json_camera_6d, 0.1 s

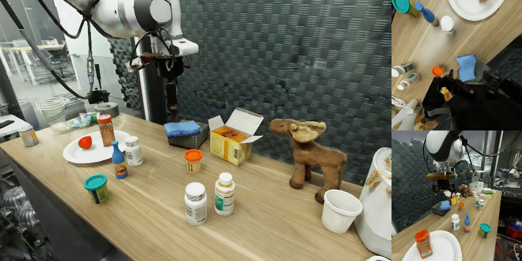R -64 -60 643, 6 89 45, -7 -45 89, 83. Camera 373, -2 -89 -45
{"arm": {"position": [-0.064, -0.060, 0.643], "rotation": [-0.996, 0.084, -0.037, -0.071, -0.445, 0.893], "gripper": 0.083}}

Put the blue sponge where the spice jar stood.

{"arm": {"position": [-0.047, -0.044, 0.660], "rotation": [-0.995, 0.059, -0.078, -0.096, -0.445, 0.890], "gripper": 0.084}}
